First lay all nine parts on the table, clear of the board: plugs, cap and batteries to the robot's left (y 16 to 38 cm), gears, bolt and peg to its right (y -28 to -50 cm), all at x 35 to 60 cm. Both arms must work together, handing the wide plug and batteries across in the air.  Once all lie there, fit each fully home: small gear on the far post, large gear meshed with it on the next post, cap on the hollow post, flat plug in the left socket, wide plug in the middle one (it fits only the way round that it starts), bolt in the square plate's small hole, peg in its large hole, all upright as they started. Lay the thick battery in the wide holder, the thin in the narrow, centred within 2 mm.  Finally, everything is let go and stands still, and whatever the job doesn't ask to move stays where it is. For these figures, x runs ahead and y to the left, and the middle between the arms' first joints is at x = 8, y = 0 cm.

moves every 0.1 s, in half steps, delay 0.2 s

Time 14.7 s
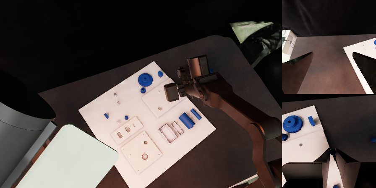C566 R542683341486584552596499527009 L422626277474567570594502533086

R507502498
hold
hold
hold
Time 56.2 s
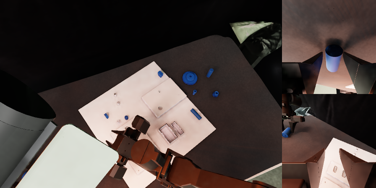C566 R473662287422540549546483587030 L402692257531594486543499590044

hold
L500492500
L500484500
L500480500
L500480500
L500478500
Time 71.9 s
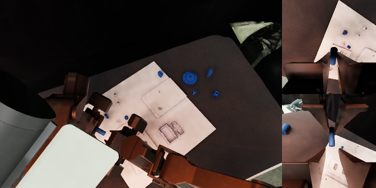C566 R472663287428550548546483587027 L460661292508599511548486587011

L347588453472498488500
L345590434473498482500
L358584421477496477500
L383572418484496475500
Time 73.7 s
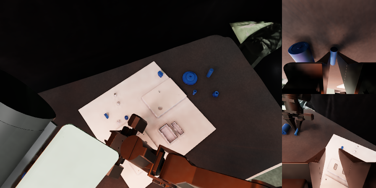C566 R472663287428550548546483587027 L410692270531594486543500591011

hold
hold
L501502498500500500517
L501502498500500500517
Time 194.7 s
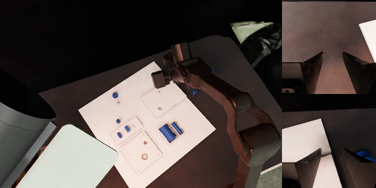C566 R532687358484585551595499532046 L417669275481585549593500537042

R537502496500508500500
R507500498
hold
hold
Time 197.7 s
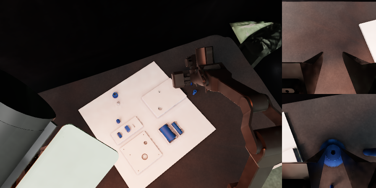C566 R548691357490585553598499520030 L417669275481585549593500537042

R499466502
R499466502
R501466503
R501478503
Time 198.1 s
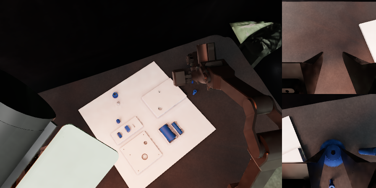C566 R548686357491585552598499520030 L417669275481585549593500537042

R499488502
R499496502
R499496502
R499496502
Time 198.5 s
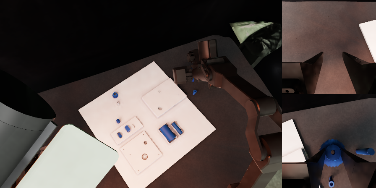C566 R548683357491585552598499520030 L418669275481585549593500537042

R499496502
R499496502
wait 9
R484500498500496500490
R434498493500484500490
R368496482500470500490
R316496463500458500490
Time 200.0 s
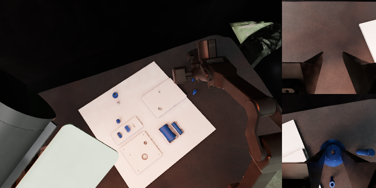C566 R546683357489584553598499521029 L418669275481585549593500537042

R286496440500450500490
R277498416500446500490
R287496396500448500490
R317498389500452500490
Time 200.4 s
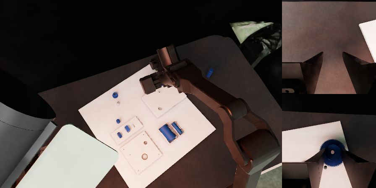C566 R509682348474584547587499549029 L417669275481585549593500537042

R361498401500462500490
R419498437500478500490
R469500474500492500490
R495500496
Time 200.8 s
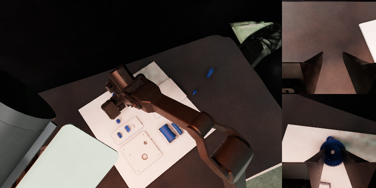C566 R476682328462584538568499573029 L417669275481585549593500537042

hold
hold
hold
hold
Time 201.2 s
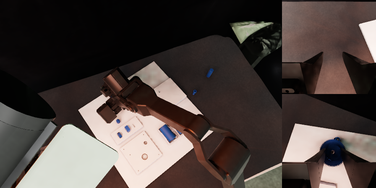C566 R474682326461584537567499574029 L417669275481585549593500537042

R501506498500498500490
R502512501
R502514501500496500490
R500512500
R499506497500496500490
R500508500
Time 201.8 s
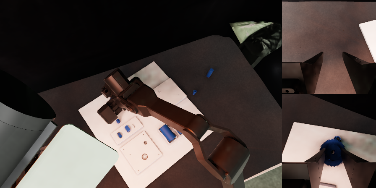C566 R474683326460584537566499575029 L417669275481585549593500537042

R500508500
R500508500
R500506500
R501506498
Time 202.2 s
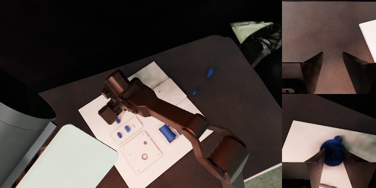C566 R474685326460584536565499576029 L417669275481585549593500537042

R500508500
R500506500
R500508500
R500506500
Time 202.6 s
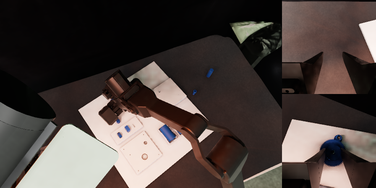C566 R474686326460584536565499576029 L417669275481585549593500537042

R500506500
R500506500
R500506500
R500506500
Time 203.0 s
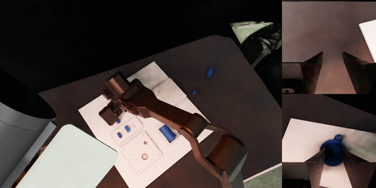C566 R474687326460584536565499576029 L417669275481585549593500537042

R500506500
R500504500
hold
hold
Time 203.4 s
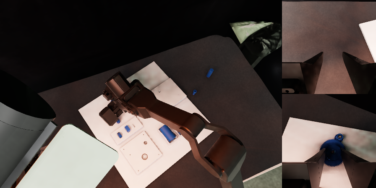C566 R474689326460584536565499576029 L417669275481585549593500537042

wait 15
R502504501
R500506500
R500506500
R500506500
hold
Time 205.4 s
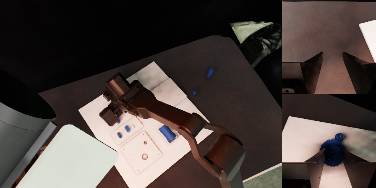C566 R474690326460584536565499576029 L417669275481585549593500537042

hold
R501500503500502500514
R500500500500500500511
R500500500500500500509
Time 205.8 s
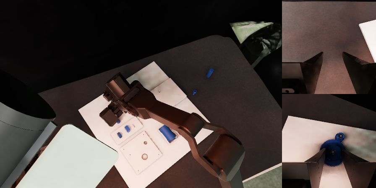C566 R474690326460584536565499576030 L417669275481585549593500537042

hold
hold
hold
hold
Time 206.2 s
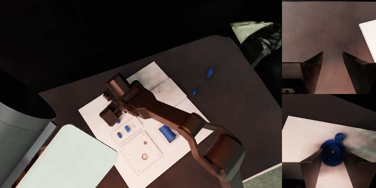C566 R474690326460584536565499576039 L417669275481585549593500537042

R500490500
R500480500
R498476499
R500476500
R500486500
R500494500
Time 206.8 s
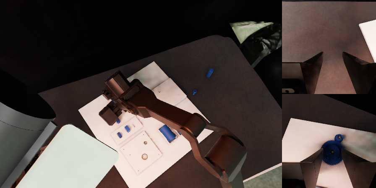C566 R474687326460584536565499576039 L417669275481585549593500537042

hold
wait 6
R516500510500504500500
R564498534500516500500
R627496561500532500500
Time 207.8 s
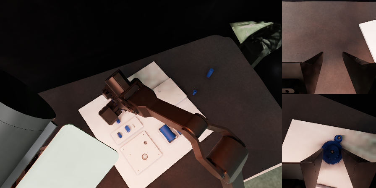C566 R474686326460584536565499576039 L417669275481585549593500537042

R682496574500544500500
R717496565500552500500
R734502542498556499500
R724504515498554499500
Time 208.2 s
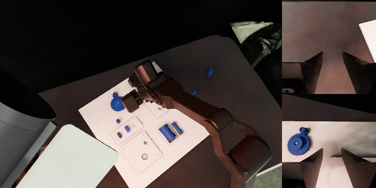C566 R501685338469584544581499559039 L417669275481585549593500537042

R698506495500548500500
R653506483500538500500
R591504484500524500500
R533502491500510500500
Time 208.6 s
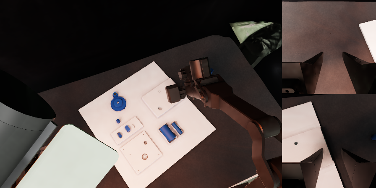C566 R543685341487585552596499527039 L417669275481585549593500537042

R504500499
hold
hold
hold
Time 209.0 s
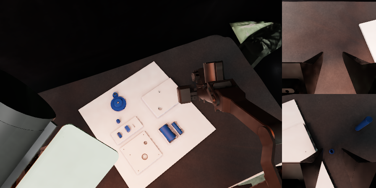C566 R551685339490584553598499520039 L417669275481585549593500537042

R500506500500500500490
R499516502500500500490
R500522500500500500495
R497522501500500500506
R498516499
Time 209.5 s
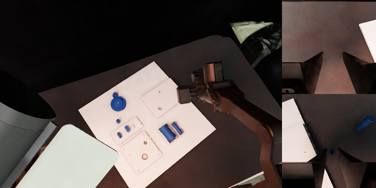C566 R551687339490584553598499520026 L417669275481585549593500537042

R501514498
R501508498
R498504499
R500502500500500500478
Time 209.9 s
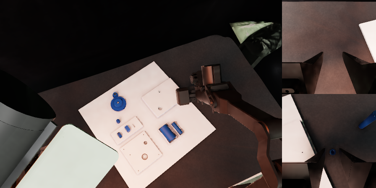C566 R551690339490584553598499520029 L417669275481585549593500537042

R500502500500500500478
R500500500500500500491
hold
hold
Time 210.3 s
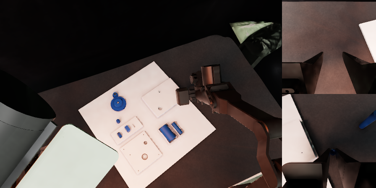C566 R551690340490584553598499520009 L417669275481585549593500537042

hold
R501498498
R500494500
R500484500
R499472502
R499468502
R500470500
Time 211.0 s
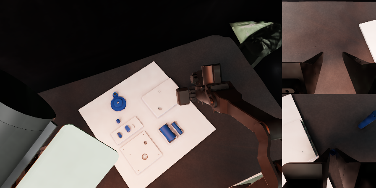C566 R551689339490585553598499520009 L417669275481585549593500537042

R500470500
R499470502
R499480502
R499494502
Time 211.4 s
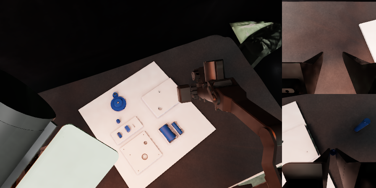C566 R551683339490584553598499520009 L417669275481585549593500537042

hold
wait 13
R489498494500496500500
R457498478500486500500
R416500457500474500500
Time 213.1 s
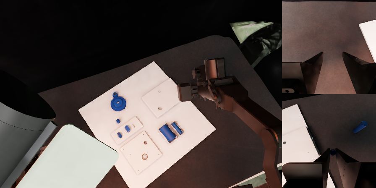C566 R551681339490584553598499520009 L418669275481585549593500537042

R385502431498464499500
R367502408500454500500
R364502387500448500500
R372506371500446500500
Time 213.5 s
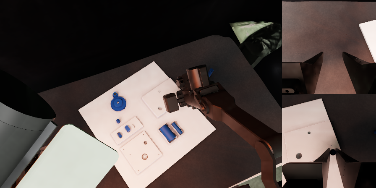C566 R533681329480584550592499539009 L418669275481585549593500537042

R388506362500448500500
R410508366500452500500
R434508383500460500500
R455506407500468500500
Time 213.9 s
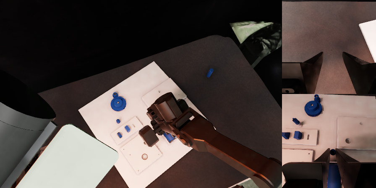C566 R509682304464584540573499569009 L418669275481585549593500537042

R478504443500480500500
R493502478500492500500
hold
hold
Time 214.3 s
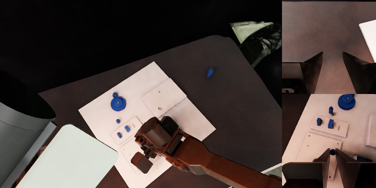C566 R501683288457584532558499581009 L418669275481585549593500537042

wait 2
R500504500
R498510499
R500514500
R501514498
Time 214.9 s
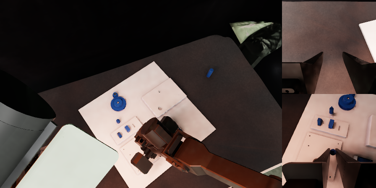C566 R501683288457584532558499581009 L418669275481585549593500537042

R501512498
R503512497
R503510497
R501504498
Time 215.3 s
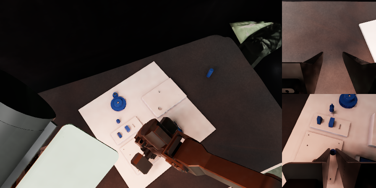C566 R501685288456584532558499581009 L418669275481585549593500537042

R499504497
R501506498
R502504501
R503506499
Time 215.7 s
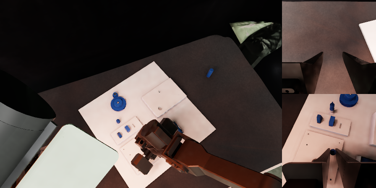C566 R501686287456584532558499582009 L418669275481585549593500537042

R501504498
R501504498
R502504501
R503504499
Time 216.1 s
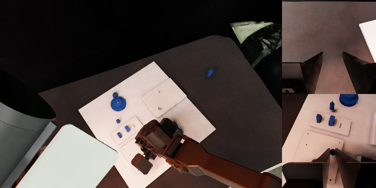C566 R501687288456584532558499581009 L418669275481585549593500537042

R501504498
R499506497
R501510498
R500510500
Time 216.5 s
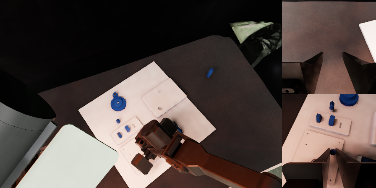C566 R501687288456584532558499581009 L417669275481585549593500537042

R500510500
R500508500
R502508501
R500504500
